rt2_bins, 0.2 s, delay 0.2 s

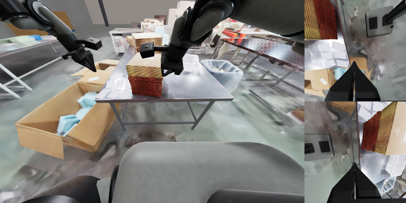R 399 10 317, 36 21 -91, 93 -5 35, 0. L 445 334 314, 6 -25 -97, -98 14 -10, 0. Base. Camera 63 61 499, 69 0 -72, 0 -100 0

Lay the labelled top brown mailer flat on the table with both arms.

0 128 128 128 128 128 128 255 128 128 128 128 128 128 255 136 126 128
